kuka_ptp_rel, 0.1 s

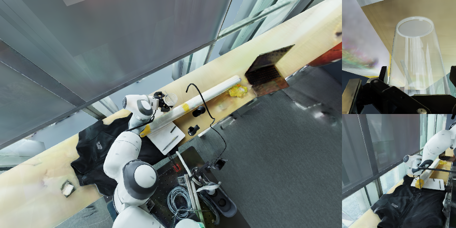R joints 20 85 -49 -68 -1 133 104, 682 -312 75, -10 -78 -62, 99 -13 -1, 90. Camera 336 -93 986, 27 -18 -94, -51 -86 2

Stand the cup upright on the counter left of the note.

PTP_REL {A1 0.06, A2 -0.03, A3 -0.04, A4 -0.11, A5 0.04, A6 0.05, A7 -0.03}
GRIP(89.7)
